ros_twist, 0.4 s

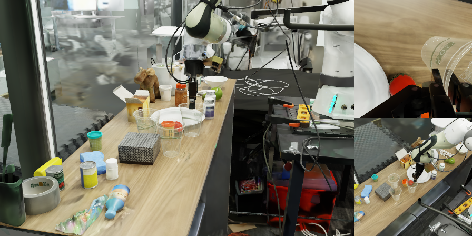R 505 153 112, -5 42 -91, -15 89 42, 6. Camera 275 1392 533, 21 -91 -35, -97 -23 0

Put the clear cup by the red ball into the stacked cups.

twist: {linear: {x: 0.017, y: 0.006, z: 0.196}, angular: {x: -0.03, y: 0.00, z: 0.01}}
gripper: {position: 0.007}
